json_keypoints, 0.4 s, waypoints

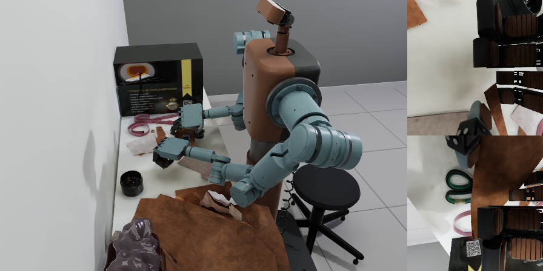R 292 -329 53, -24 -48 -84, -85 52 -5, 75, tips -68 -64 113, -104 -169 115, -64 -150 116, -14 -82 62, 5 -92 53. L 390 -122 56, -2 -11 -99, 99 -13 -1, 24, tips -71 81 101, -71 112 107, -49 125 107, -12 83 62, 8 92 53. Camera 356 1006 943, -8 -82 -56, -99 10 0
{"right": {"points": [321.6, -271.4, 154.4, 333.0, -353.7, 55.6, 251.8, -304.4, 50.9], "thumb": [-68.1, -63.7, 113.5], "index": [-103.8, -169.5, 114.8], "middle": [-63.6, -149.8, 115.9], "ring": [-14.1, -81.6, 61.8], "little": [5.4, -91.9, 53.1]}, "left": {"points": [392.7, -108.9, 175.1, 411.3, -124.9, 55.6, 368.1, -119.1, 56.0], "thumb": [-71.2, 81.4, 101.0], "index": [-71.1, 112.4, 106.9], "middle": [-49.0, 124.9, 107.3], "ring": [-12.1, 82.8, 61.9], "little": [8.2, 92.1, 53.5]}}

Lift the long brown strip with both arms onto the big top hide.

{"right": {"points": [321.7, -271.4, 154.4, 330.9, -352.5, 55.6, 254.0, -305.7, 51.1], "thumb": [-68.2, -63.6, 113.5], "index": [-103.3, -168.6, 115.0], "middle": [-63.9, -150.5, 116.0], "ring": [-14.1, -81.6, 61.6], "little": [5.4, -91.8, 52.8]}, "left": {"points": [392.8, -108.7, 175.0, 408.2, -124.6, 55.6, 371.4, -119.6, 56.0], "thumb": [-71.2, 82.5, 100.0], "index": [-69.1, 107.3, 104.0], "middle": [-47.0, 119.3, 104.7], "ring": [-12.1, 82.4, 61.1], "little": [8.2, 91.9, 52.9]}}
